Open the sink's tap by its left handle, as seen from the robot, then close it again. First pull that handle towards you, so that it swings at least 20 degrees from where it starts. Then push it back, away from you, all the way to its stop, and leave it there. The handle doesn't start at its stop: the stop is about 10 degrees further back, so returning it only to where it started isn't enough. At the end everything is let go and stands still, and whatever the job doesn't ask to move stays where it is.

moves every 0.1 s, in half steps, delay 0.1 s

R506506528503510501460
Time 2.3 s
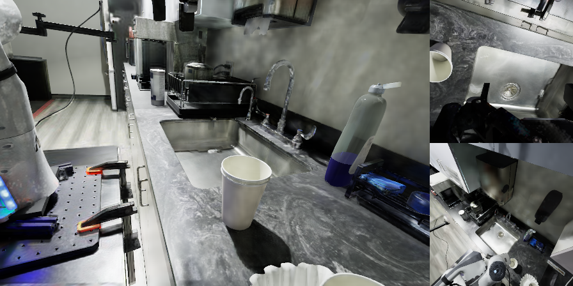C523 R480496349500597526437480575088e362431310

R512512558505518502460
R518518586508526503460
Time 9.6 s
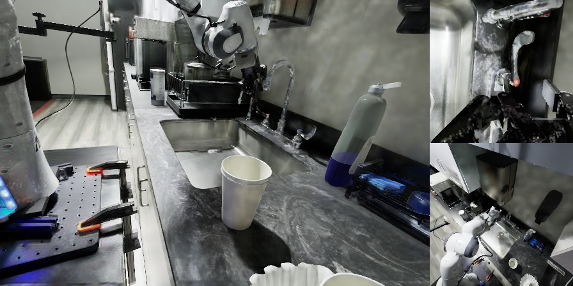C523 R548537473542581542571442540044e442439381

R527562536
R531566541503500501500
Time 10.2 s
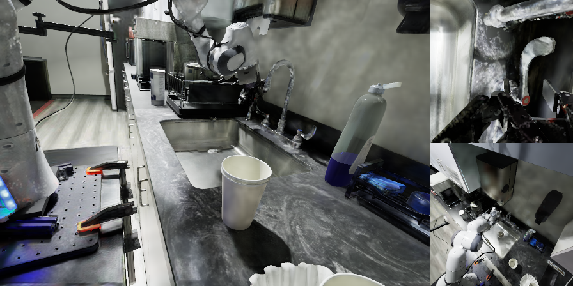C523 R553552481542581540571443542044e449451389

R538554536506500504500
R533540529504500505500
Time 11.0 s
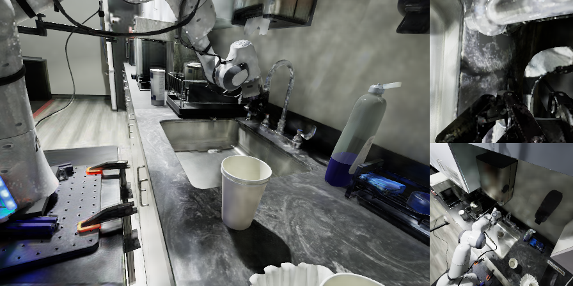C523 R559562487543580541570441541029e454464394

R486498489492488497500
R482498484489484494500
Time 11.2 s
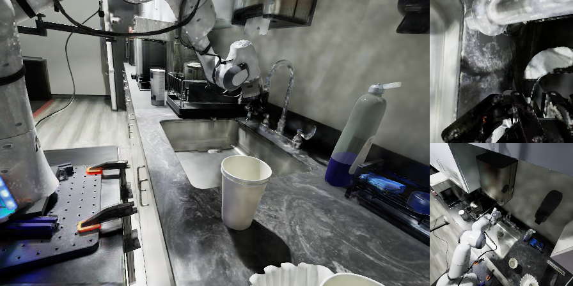C523 R559562487543580541569441542021e454464394

R478498479488482492500
R475498474485482491500
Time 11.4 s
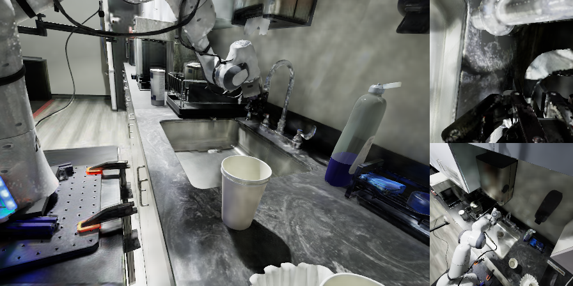C523 R559562487543580541566441546021e454464394

R473496468485482491500
R471496465483482492500
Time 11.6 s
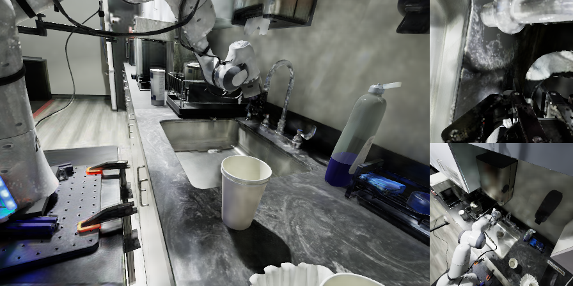C523 R559562487545580541563440549021e453464394

R470496461483482492500
R469496459484484494500
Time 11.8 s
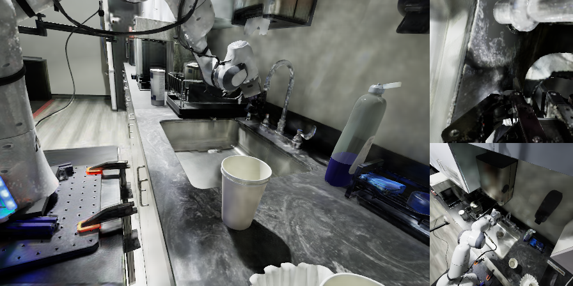C523 R559562486546579540559439553021e453463394

R471496458485486496500
R472496460486488497500
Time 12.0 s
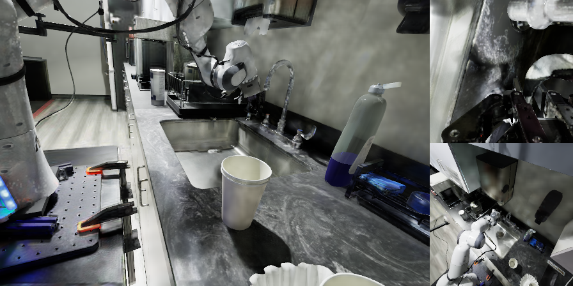C523 R558562485546579539556439557021e452462394

R474498461488488497500
R476498465489492500500
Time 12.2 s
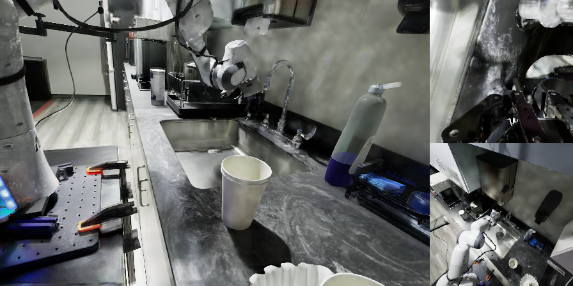C523 R557562484547580539553440559021e452461394

R479498468492494501500
R481498471493496503500
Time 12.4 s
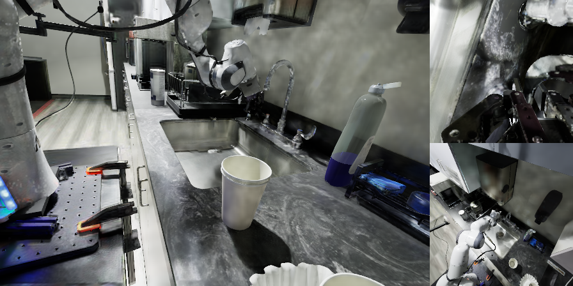C523 R557562484547580538552440561021e451461394

R481498471495496502500
R482498473495496502500
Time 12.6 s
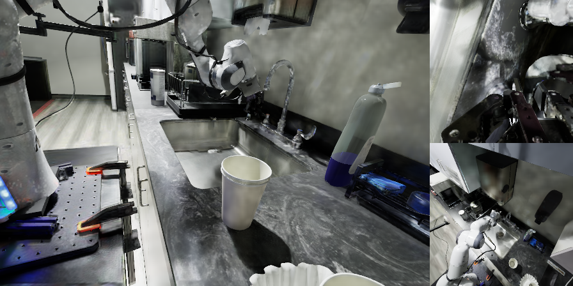C523 R557562484547580538552440561021e451460394

R482498473495496502500
R482500475495496502500
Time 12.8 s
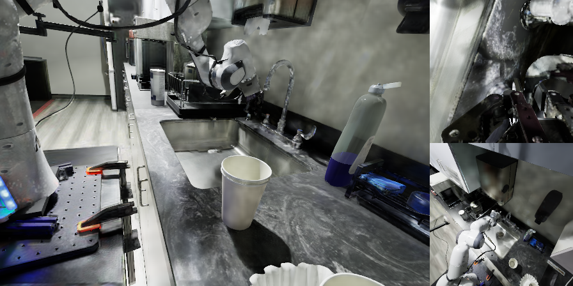C523 R557561483547580538551440562021e451460393

R485502480
R487504486
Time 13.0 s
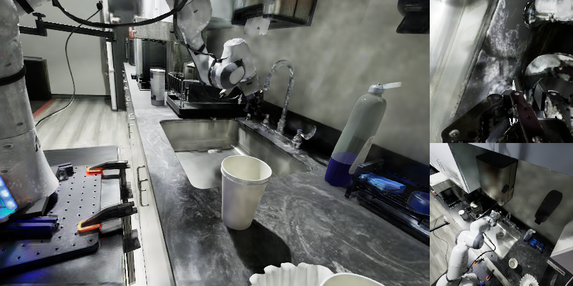C523 R556561481546580538551441563021e451458393

R492506492
R495508498
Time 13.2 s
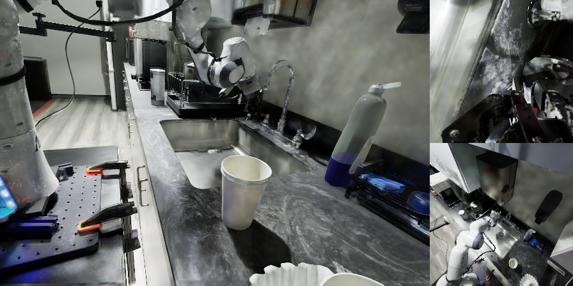C523 R555560480546581537551442564021e450457392

R498508501
R499508503
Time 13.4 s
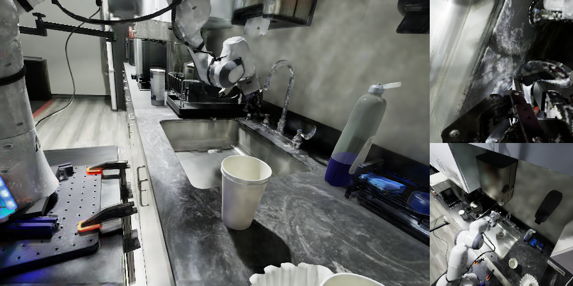C523 R555560480546581537551442564021e450456392

R499508503
R503508512505508507500
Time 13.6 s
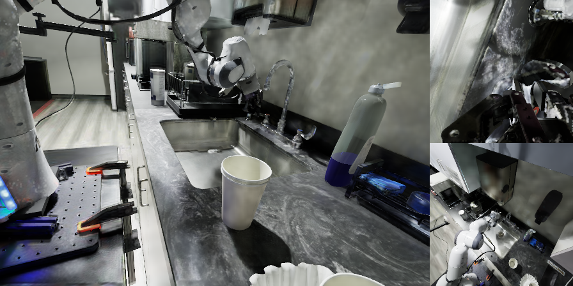C523 R555560480546581537551442564021e450456392

R507508521512514512500
R514508531519522518500
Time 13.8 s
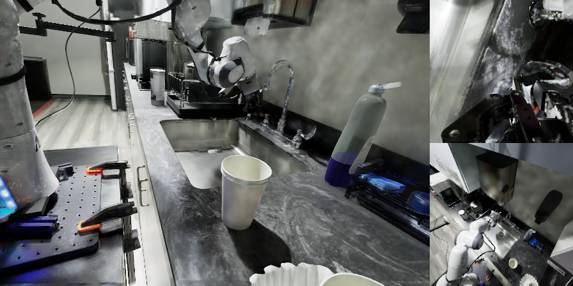C523 R555560480546581537552442563021e450456392

R522508541523528523500
R536506543526530524500
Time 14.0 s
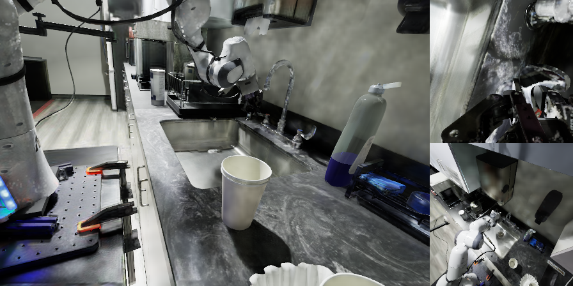C523 R554561481544581538557442558021e450457392

R549502546527532523500
R559498546527532521500
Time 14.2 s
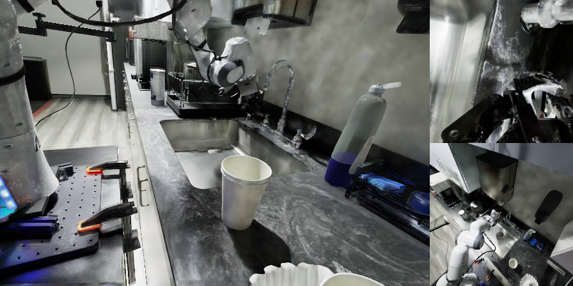C523 R554562482541582539565443551021e451458392

R563496544526530519500
R563496538522526515500
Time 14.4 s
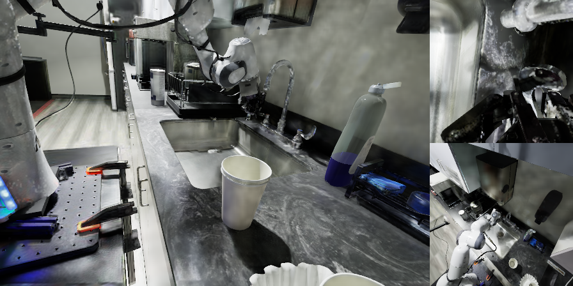C523 R555562484539583540572445543021e453460392

R562488536517518508500
R561480534512512503500
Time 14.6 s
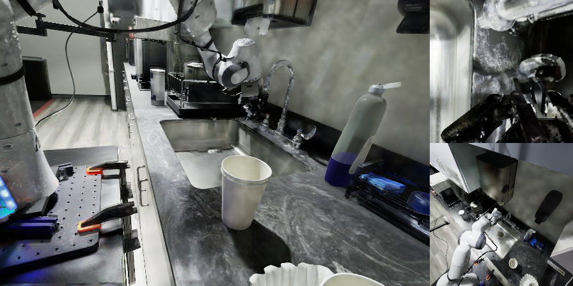C523 R557563485537583541576447538021e454462392

R557474536511508500500
R554470533510506498500
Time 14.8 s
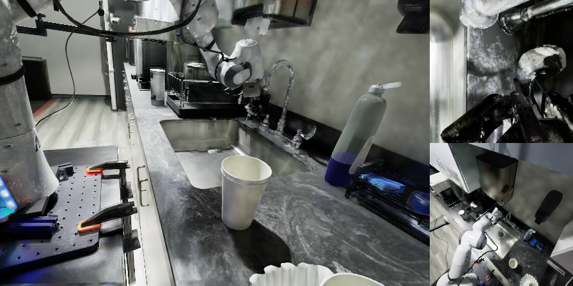C523 R559563485537583541577448536021e455464392

R548472529509506496500
R542474527509506496500
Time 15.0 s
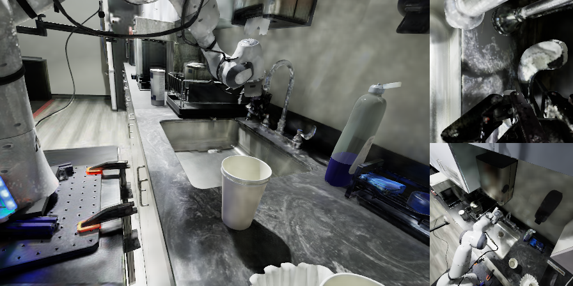C523 R560563486537583542578448536021e455465392

R539476524507506497500
R536476523507506497500
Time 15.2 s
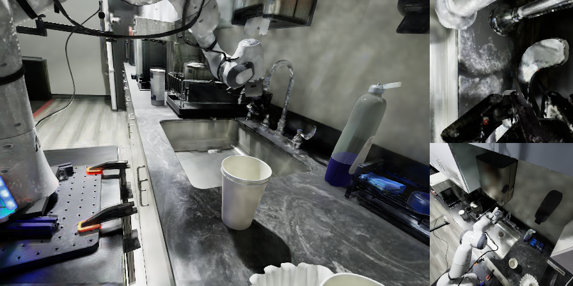C523 R561563487537583542578448535021e456465393

R536476522507506497500
R536476522507506497500
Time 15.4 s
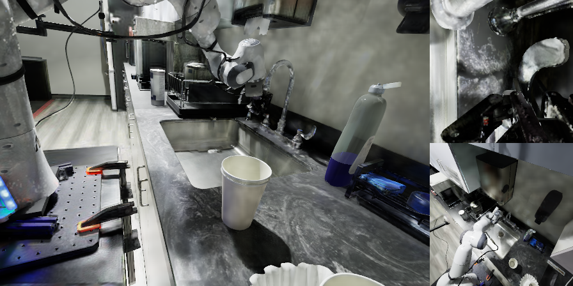C523 R561563487537583542578448535021e456466393

R533476520507504497500
R530476518505502496500
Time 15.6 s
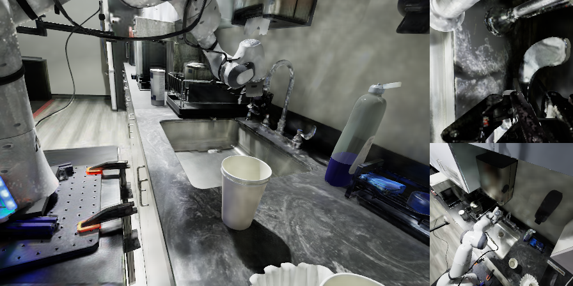C523 R562563487537583542578448534021e456467393

R522476516505502496500
R516476512
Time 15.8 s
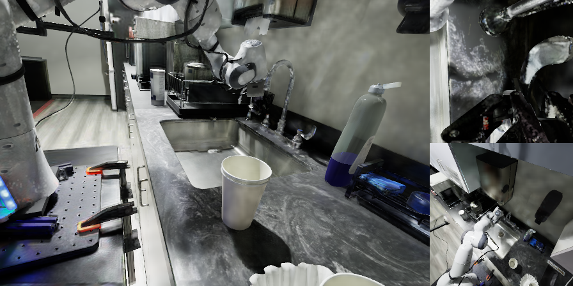C523 R563563488537583542579448533021e457468393

R516474511504500494500
R516474511504500494500
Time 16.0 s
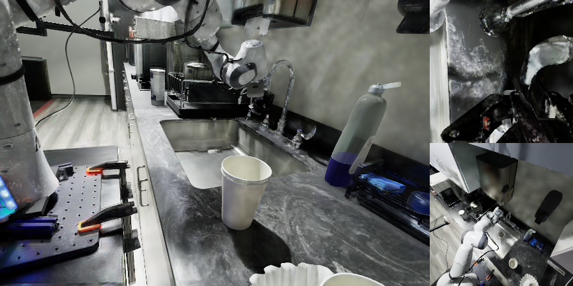C523 R563563488537583542579448532021e457468393

R516474511504500494500
R501484506503498492519
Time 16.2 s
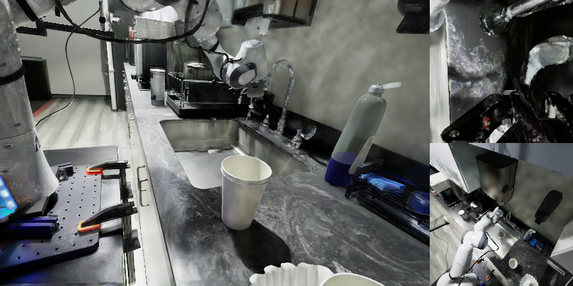C523 R563563488537583542579448532021e457468393

R487494499500496491519
R482484493501496493520
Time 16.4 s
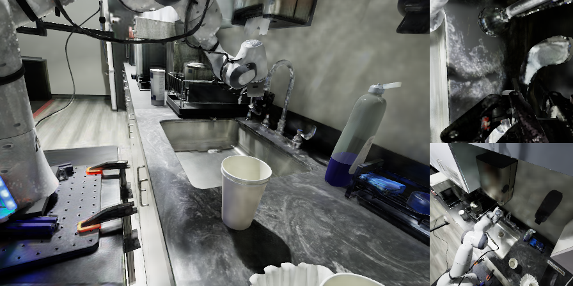C523 R564562488537582543579448532028e457468393

R472480486499496494511
R457452471498496496500
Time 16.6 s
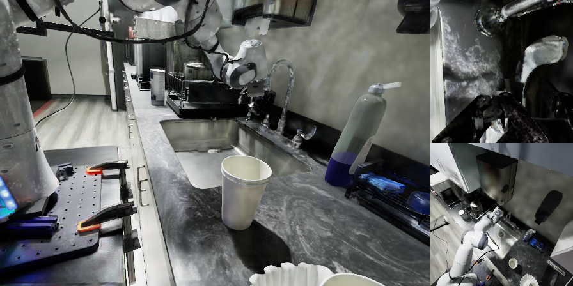C523 R564562488539582543578446531043e457468393

R440424457
R421392439497494499500
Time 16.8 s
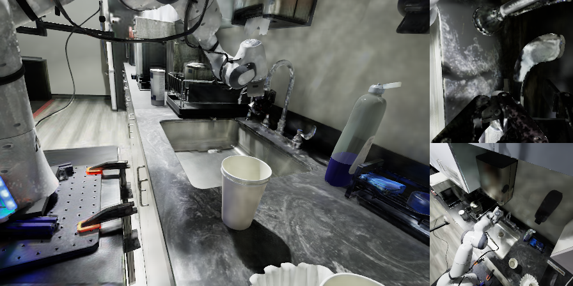C523 R564560488540581543578445531044e456466392

R406368421497494499500
R412398429496494500500
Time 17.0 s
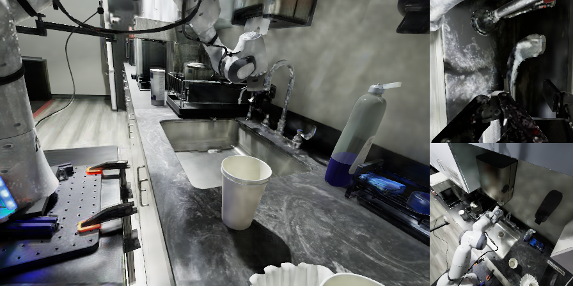C523 R563553486540580544577445531044e454460390

R422438442496494500500
R435476456496496500500
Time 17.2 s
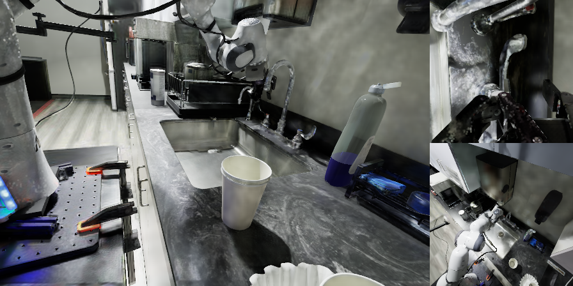C523 R560544482540580544577444531044e451452387

R449502468496496500500
R461508476496496500500
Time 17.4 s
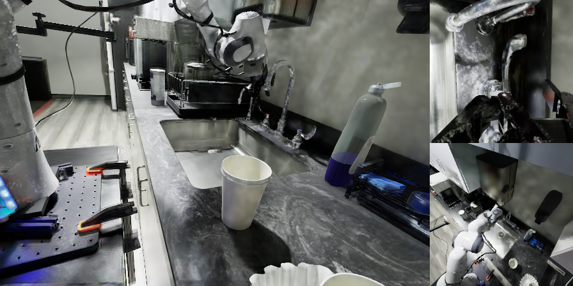C523 R557542480539581544578445531044e449448385

R467502480
R470502482
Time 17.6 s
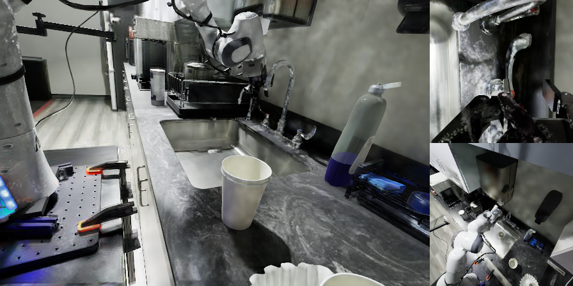C523 R556542480540580544577445531044e449447385

R472506482
R479516483
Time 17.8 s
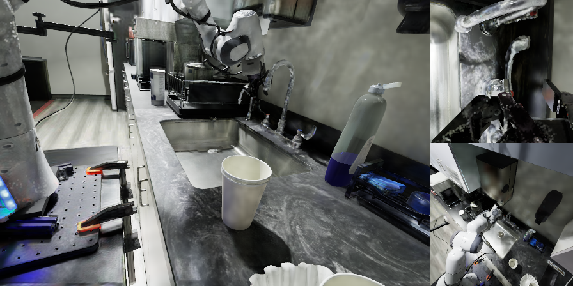C523 R554540480540580545576444532044e448446385

R487518486
R496516491
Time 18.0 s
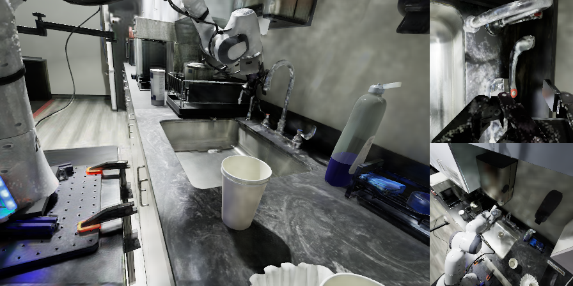C523 R553541478539581544577445533044e447444384

R501510497
R503504503
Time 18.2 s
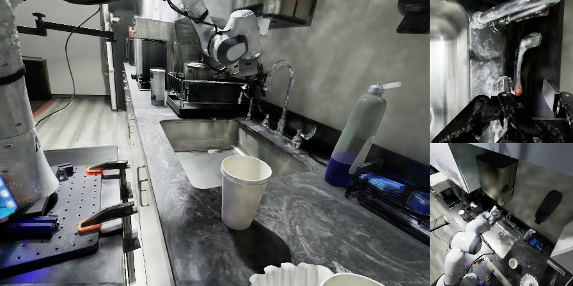C523 R552542477539581543577445533044e446444384

R505500507
R505500507
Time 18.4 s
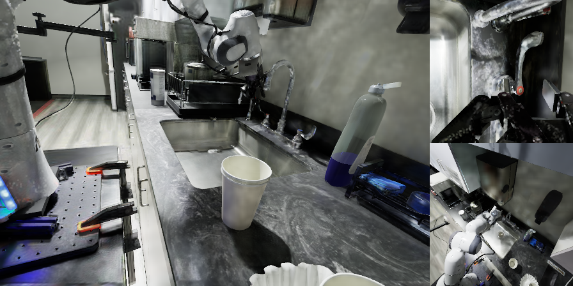C523 R552543477539581543577446533044e446444384

R505500507
R505500507
R505500507
R505500507
R505500507
R504502505
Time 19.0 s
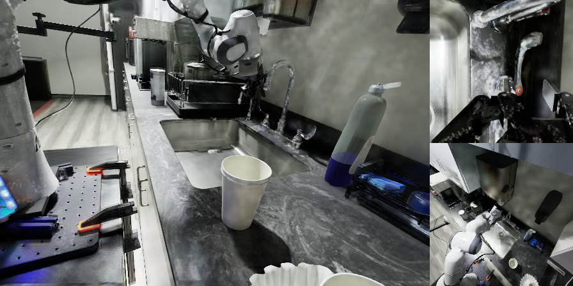C523 R552542477539581543577445533044e446444384

R504504505
R502504504
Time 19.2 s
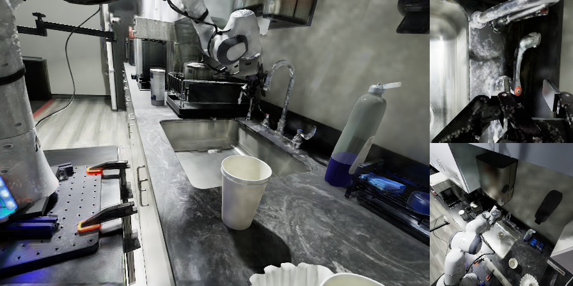C523 R552542477539581543577445533044e447444384

R502506504
R501504502
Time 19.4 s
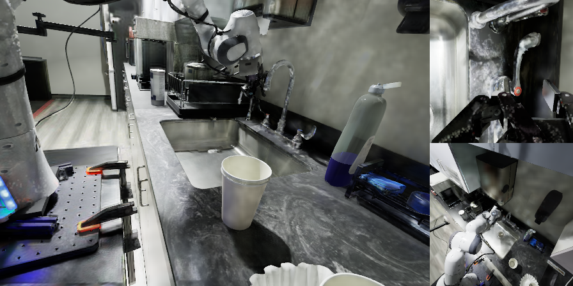C523 R552542477539581543577445533044e447444384

hold
hold
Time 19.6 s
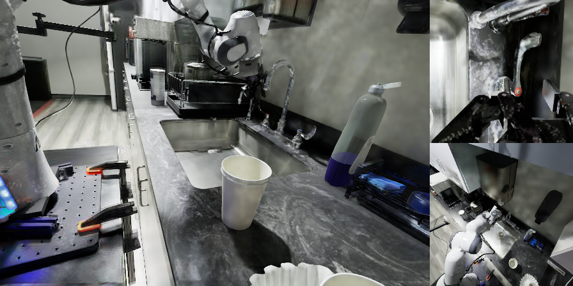C523 R552543478539581543577445533044e447445384

hold
hold
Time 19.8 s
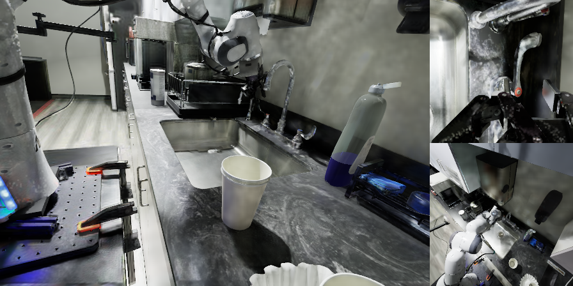C523 R552543478539581543577445533044e447445384

hold
hold
